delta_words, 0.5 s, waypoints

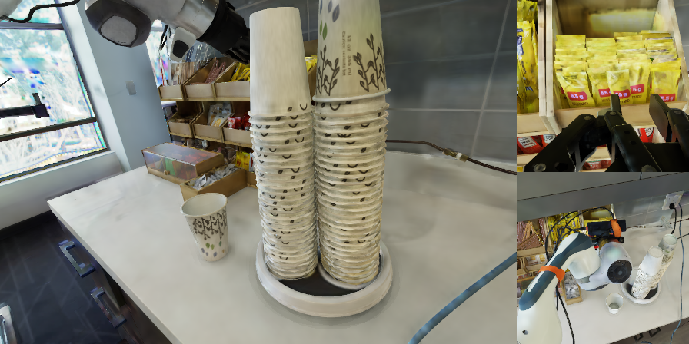R 30 0 580, 64 53 56, 65 0 -76, 34. Camera 341, -4 38 92, 99 11 0

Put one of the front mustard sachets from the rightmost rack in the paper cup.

R right 21 down 13 away 33 ccw 5 tipright 14
